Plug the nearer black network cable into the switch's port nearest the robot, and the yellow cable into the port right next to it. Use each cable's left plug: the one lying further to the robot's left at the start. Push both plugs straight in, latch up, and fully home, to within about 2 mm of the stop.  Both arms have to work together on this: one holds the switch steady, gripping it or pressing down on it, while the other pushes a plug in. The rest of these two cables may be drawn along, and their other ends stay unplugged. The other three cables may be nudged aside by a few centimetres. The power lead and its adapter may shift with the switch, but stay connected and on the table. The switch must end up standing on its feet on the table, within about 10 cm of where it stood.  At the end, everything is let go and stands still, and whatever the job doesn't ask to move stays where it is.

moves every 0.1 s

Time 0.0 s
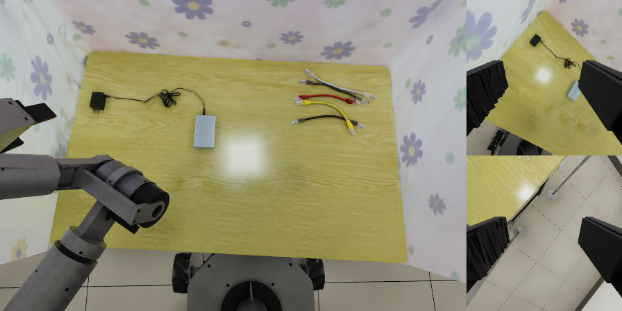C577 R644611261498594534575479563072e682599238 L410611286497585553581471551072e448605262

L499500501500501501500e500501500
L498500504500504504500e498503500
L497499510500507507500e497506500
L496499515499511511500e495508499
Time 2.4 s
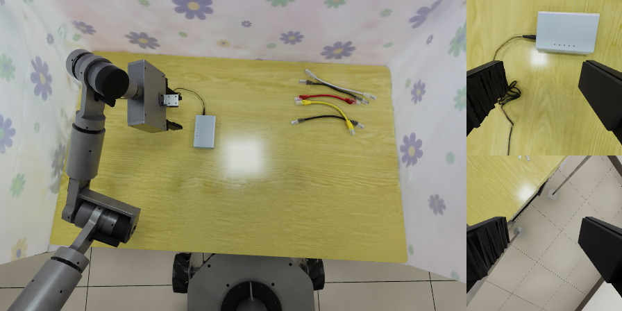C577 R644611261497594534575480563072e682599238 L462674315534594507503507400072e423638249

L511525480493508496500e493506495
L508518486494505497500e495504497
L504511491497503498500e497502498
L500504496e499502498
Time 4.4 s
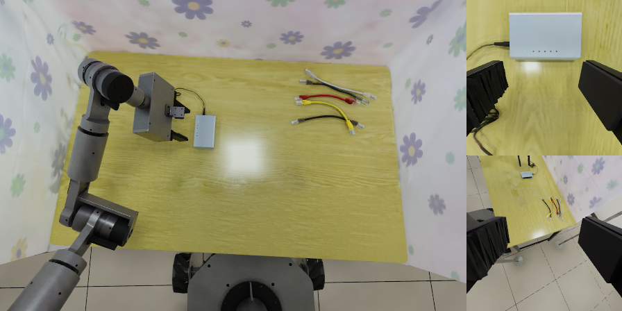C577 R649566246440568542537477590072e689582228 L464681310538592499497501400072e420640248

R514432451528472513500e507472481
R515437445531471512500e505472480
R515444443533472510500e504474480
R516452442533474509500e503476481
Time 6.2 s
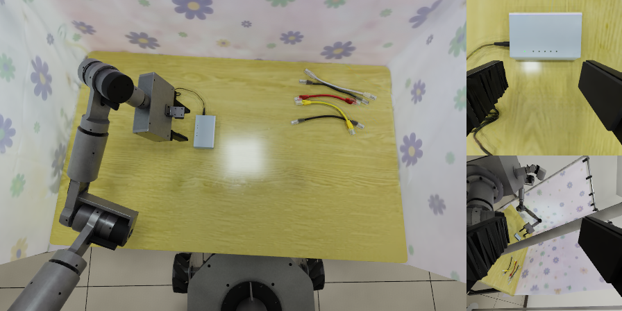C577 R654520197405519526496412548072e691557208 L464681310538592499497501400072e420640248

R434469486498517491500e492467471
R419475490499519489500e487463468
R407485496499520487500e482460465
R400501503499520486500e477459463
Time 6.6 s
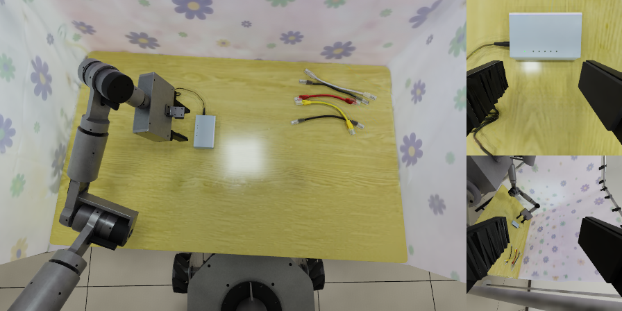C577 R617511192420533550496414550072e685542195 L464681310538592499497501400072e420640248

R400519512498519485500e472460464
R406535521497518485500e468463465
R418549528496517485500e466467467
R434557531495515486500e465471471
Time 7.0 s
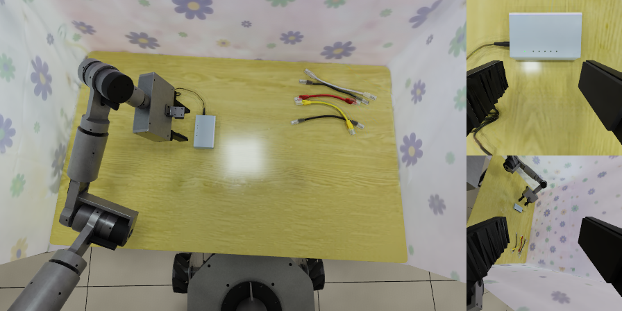C577 R579526200443550565492418556072e673527181 L464681310538592499497501400072e420640248

R452558531495514489500e467477476
R468553528496512491500e472482481
R481542522497509493500e478487486
R491525513498505496500e487493492
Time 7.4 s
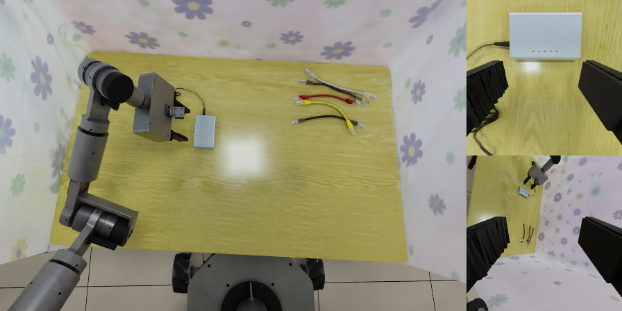C577 R566545210460559570491422561072e663520173 L464681310538592499497501400072e420640248

R497510505e495497497
R500502501
hold
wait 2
R497500505500502501500e496498500
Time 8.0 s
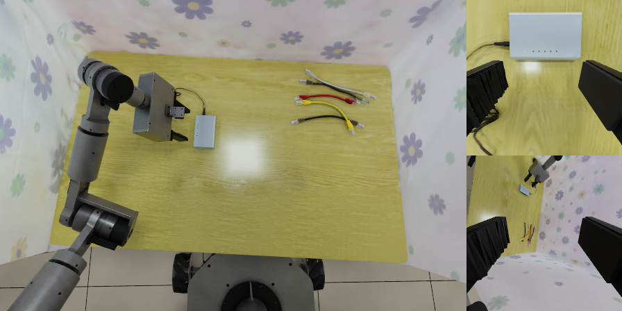C577 R565547211461560570492422562072e661519173 L464681310538592499497501400072e420640248

R491499520500505503500e490493502
R485499540500509504500e481487505
R480501559501513506500e471481508
R478506574503516506500e462477512
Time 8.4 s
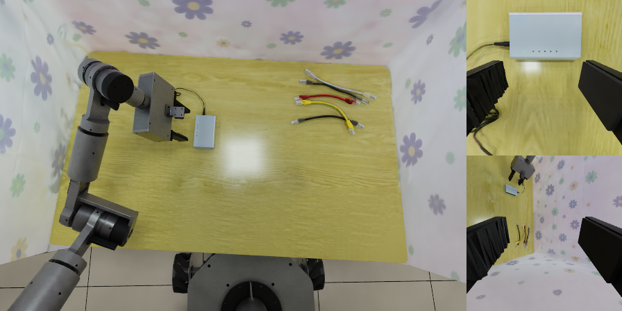C577 R557546231467555576508421561072e652513175 L464681310538592499497501400072e420640248

R479513584505516505500e454476516
R480522589506514503500e448477521
R483532590506511501500e442480525
R484543585506507498500e439485529
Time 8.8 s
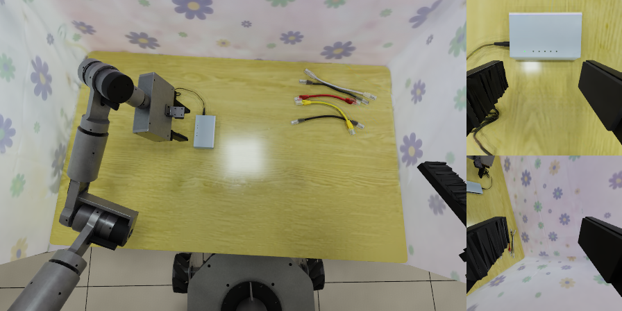C577 R547555268479546586524417550072e630505183 L464681310538592499497501400072e420640248

R487554575505502495500e437491532
R488564563502498493500e438497533
R491572549499495491500e439504533
R494577535496493490500e443509531
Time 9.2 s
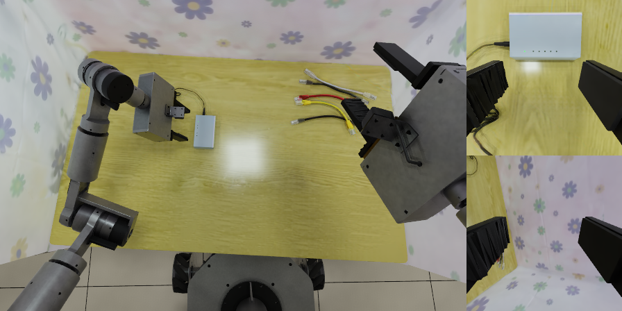C577 R541582293479546586514414549072e604504196 L464681310538592499497501400072e420640248

R497579521492492490500e449513528
R502573510491492490500e457514524
R505562503492493491500e465514519
R505547498493495493500e475512513
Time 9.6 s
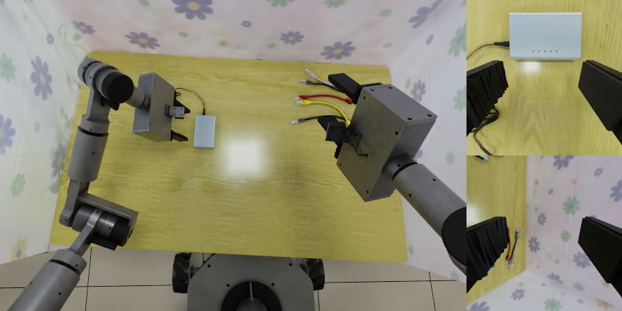C577 R541610297476558578497419559072e587509205 L464681310538592499497501400072e420640248

R504528498495497496500e485507507
R502510499e495503502
R501502500
hold
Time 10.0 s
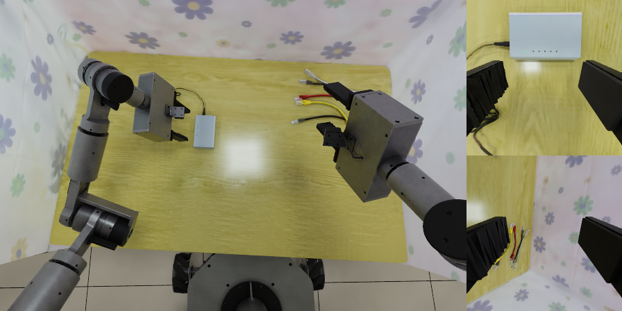C577 R542615297476561576494421561072e584511206 L464681310538592499497501400072e420640248

hold
hold
R497501502e499501501
R490503506498499503500e497503507
R479507511496497506500e496505515
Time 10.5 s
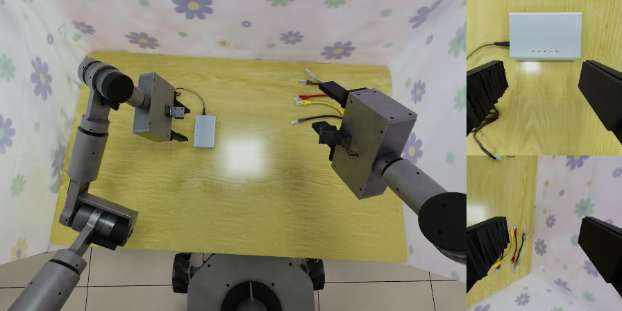C577 R539616298473562574496423563072e583512209 L464681310538592499497501400072e420640248

R471511516494496508500e494509523
R466515521492495510500e492512530
R464518525490495510500e491517535
R466523527489494509500e491521539
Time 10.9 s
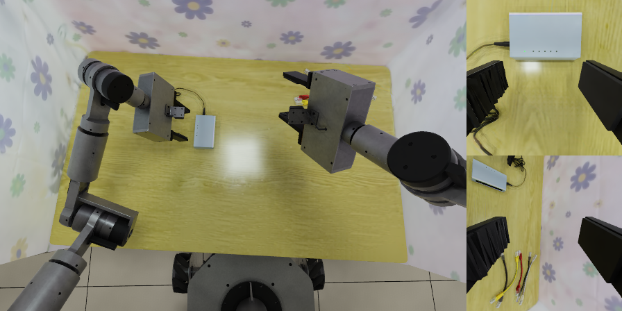C577 R523622307459566563501431573072e579518221 L464681310538592499497501400072e420640248

R470527529488494509500e491526542
R477534528487493506500e491531544
R486540526486494504500e493536544
R496548522485493500500e494540543
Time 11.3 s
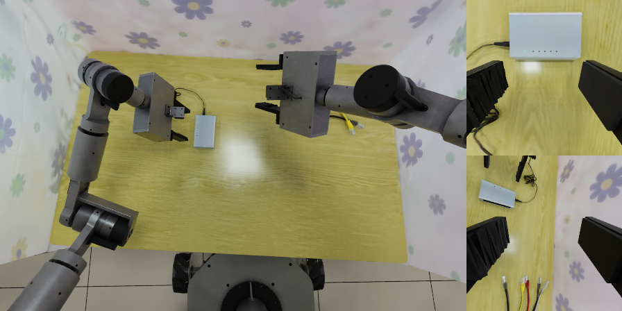C577 R514637317447573544498447585072e576531238 L464681310538592499497501400072e420640248

R507553519484494497500e495544540
R518558514484494493500e497547537
R528560508485495490500e499548533
R536560503485496488500e500548528
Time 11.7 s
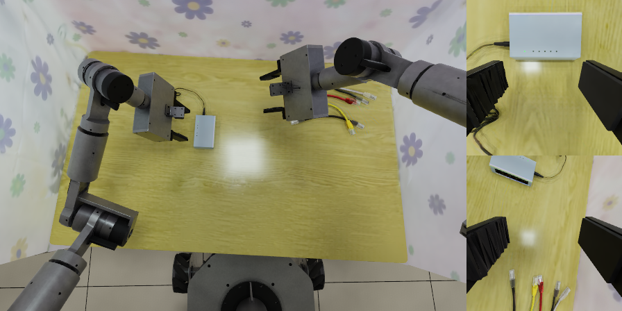C577 R522660322454586521486470594072e574550253 L464681310538592499497501400072e420640248

R542558499486496486500e502547524
R545553497488497485500e503545520
R544546495489499485500e504541515
R541538494490499486500e504536512
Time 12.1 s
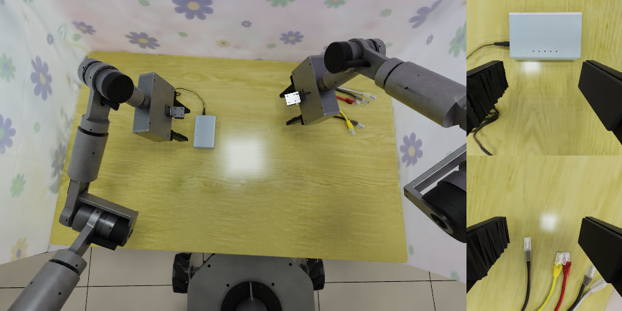C577 R540680321473596503478491597072e575567261 L464681310538592499497501400072e420640248

R535529494493499488500e503529508
R527521495495500491500e503520505
R515512497497500495500e502512503
R506505499e501505501
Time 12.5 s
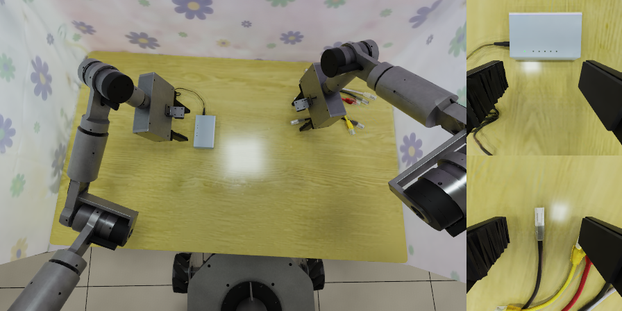C577 R549688319484599497477500597072e576575263 L464681310538592499497501400072e420640248

hold
hold
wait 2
R501501500500500500460 L501506500
R502502500500500500460 L501512501
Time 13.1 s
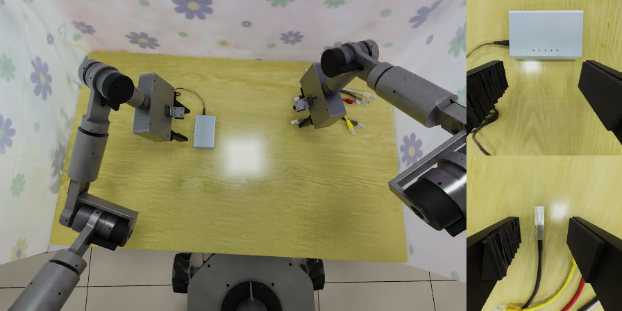C577 R549688319484599497477500597042e576575263 L464682310538593500497501400072e420640247

R501502499500500500475 L500510500
R502502499500500500486 L500510500
R502502499500501500494 L501513500500501500500
R501502499 L501511500
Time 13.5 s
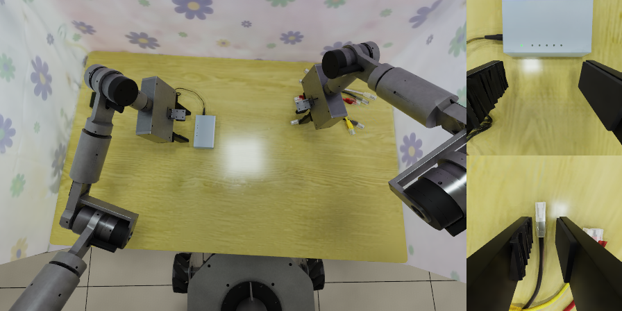C577 R550689319485599497478500597023e576575263 L464687310538593499496501400072e420641246

R502502499 L500511500
R502503499 L501513500
R502502499 L501511500
R502502499 L501507499
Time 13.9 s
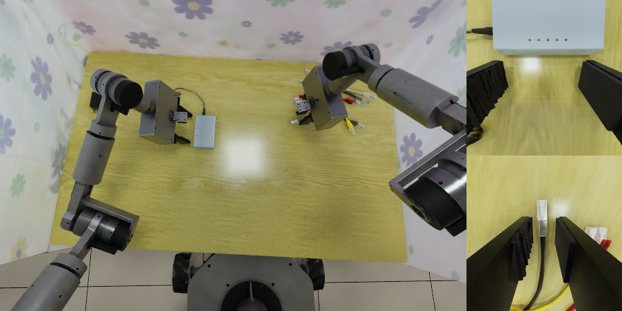C577 R551690319485599497478500598023e577575263 L465691310538593499496501400072e420642245

R502503499 L502507499
R502503499 L506504498
R503503499 L509501496
R502505499 L512500496
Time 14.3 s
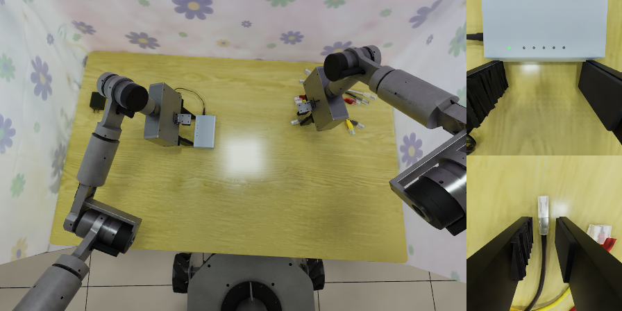C577 R552691319485599497478500598023e577576264 L467693309538593499496501400072e421643244

R500506500 L514500495
R500504500e506502503 L509500496
R500504500e506501503 L509500497
R499504500 L512500496
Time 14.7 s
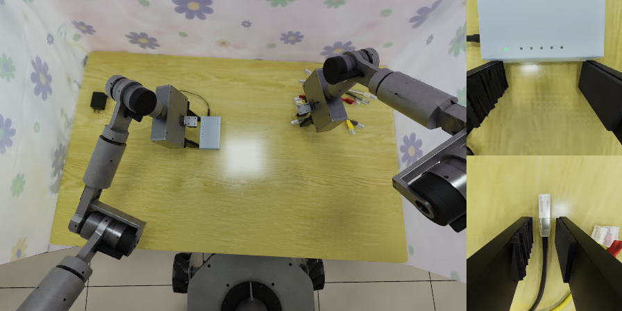C577 R552693318485599497478500597023e578577264 L472693308538593499496501400072e424643244

R501504499 L509500497
R501503499 L508500497
R500502500 L510500496
R500502500 L510500497
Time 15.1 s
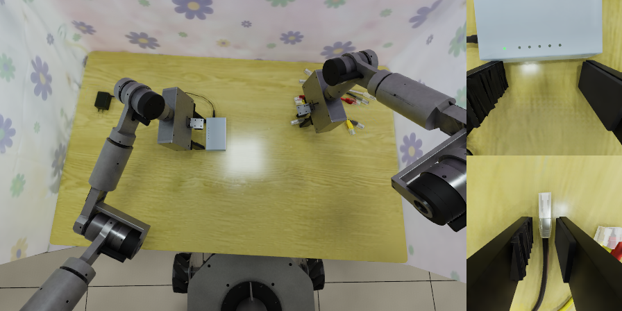C577 R552694318484599497478500598023e578578264 L475693306538593499496501400072e426644243

L509500497
L509500497
L508500497
L507500497
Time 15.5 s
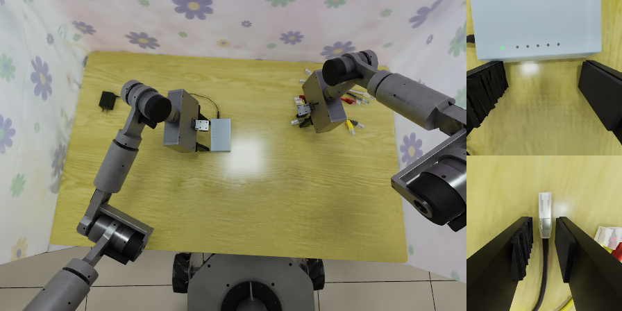C577 R552694318485599497478500598023e578578264 L479693305537593499496500400072e428644242

R500500500500501500477 L506500498e497498502
R500500500500501500477 L506500498e496498503
R500500500500500500490 L504500498
R500500500500500500490 L504500499
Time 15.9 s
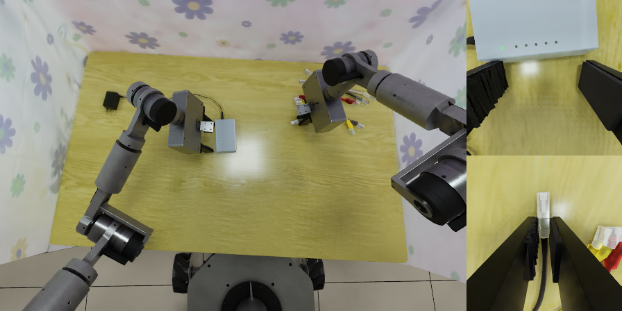C577 R552694318484599497478500598011e578578264 L482693305538593499496501400072e427644243

R500500500500500500490 L504500499
L504500499
L503500499
L503500499
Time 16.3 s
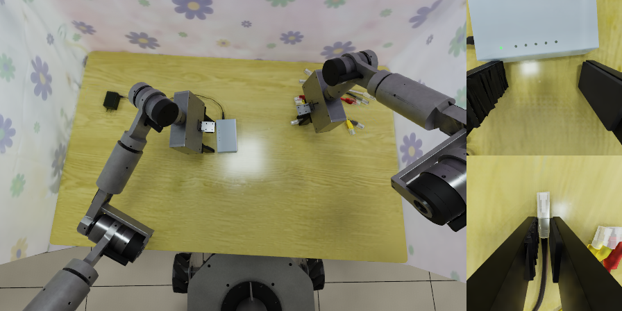C577 R552694318484599497478500598011e579578264 L483693304538593499496501400072e428644243

L503500499
L503500499
Re505499502 L502500499e495498503
Re506499502 L502500499e494498503
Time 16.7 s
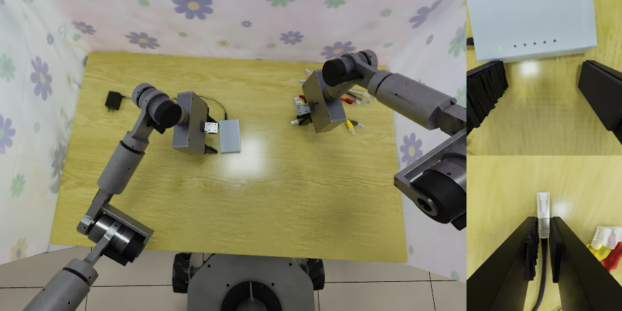C577 R552694318485599497478500598011e579578265 L485693304538592499495500400072e428643243

L501500499
L502500499
L503500499
L502500499
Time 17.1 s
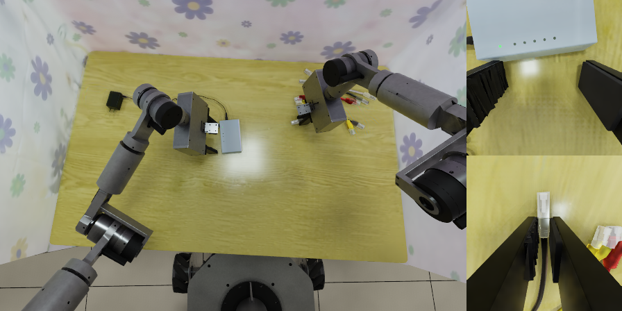C577 R552694319485599497478500598011e580578265 L485693303538593499496501400072e427643243

L502500499
L502500500
L502500500
L502500499
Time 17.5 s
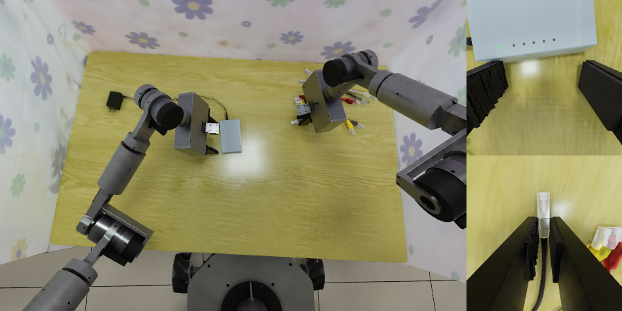C577 R552694318484599497478500598011e580578265 L485693303538593499496501400072e427643243

Le496498503
Le496497504
hold
hold
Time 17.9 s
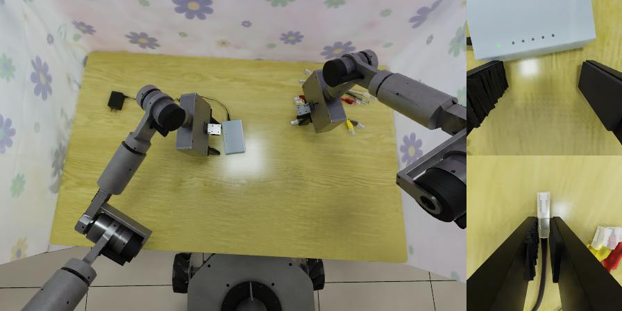C577 R552694318484599497478500598011e580577265 L486693303538593499495500400072e427643243

hold
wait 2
R498497499 L499496500500498497500
R496494498500501501490 L497491500500495493500
R492492496 L497489500500494492500
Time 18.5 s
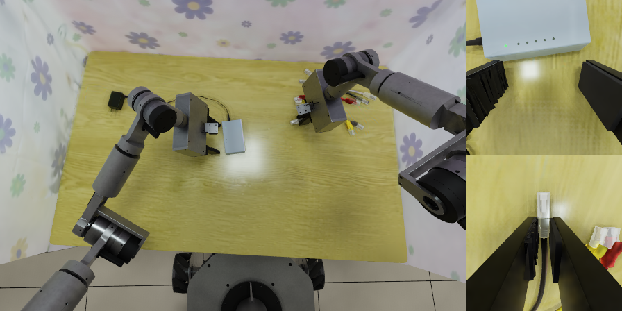C577 R551693318484599497479499598011e580576265 L486690303544590501500501400072e425645241

R490492495500501500490 L498489500500495492500
R489495494 L500489500500495493500
R488498493500501501490 L502490500500495494500
R489499493 L503491500500496495500
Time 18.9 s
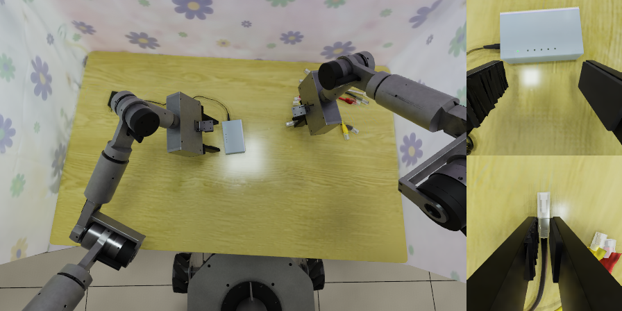C577 R547691316483599497481499598011e577573263 L486686303552585505507501400072e422648239

R489499493 L506495500500497495476
R488500492 L509498501500497495476
R488500492 L510499501500497496492
R489500493500501500490 L509498500500498496500
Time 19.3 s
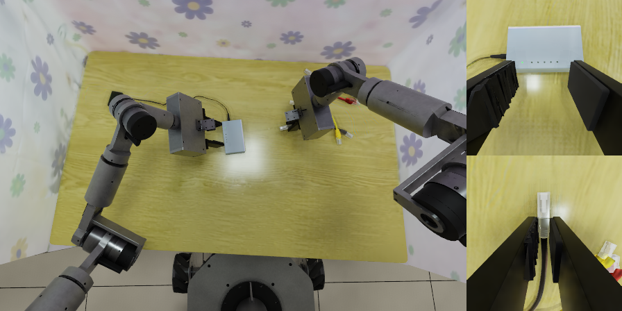C577 R542691312483598497482499598011e574572261 L489684304557582507512501401050e423649237

R489500492 L510500500e498500501
R488500492e499497498 L511501501e499497503
R488499492e500497499 L511501500
R487499492 L512501500
